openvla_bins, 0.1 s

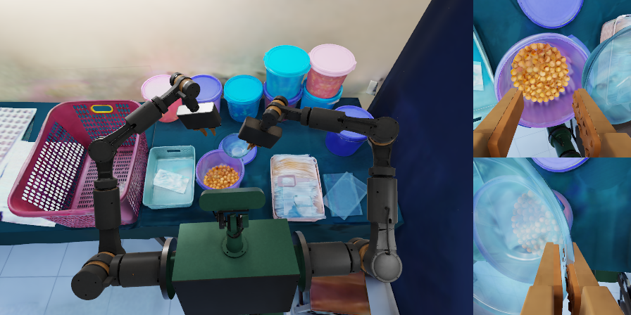R 56 -42 1057, -30 47 83, 94 30 17, 2. L -109 -99 1036, 27 51 81, 96 -4 -29, 30. Camera 1153, -1 -54 -84

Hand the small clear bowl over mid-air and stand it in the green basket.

128 128 128 128 128 128 0 136 132 130 125 131 129 104
